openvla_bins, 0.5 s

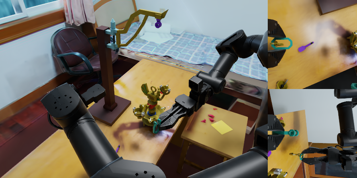R 105 145 770, -76 53 -38, -63 -47 62, 8. L -146 187 735, 16 66 73, 64 49 -59, 28. Camera 760, 0 -79 -61

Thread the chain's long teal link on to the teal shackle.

121 129 128 128 127 130 0 172 112 118 131 134 124 0
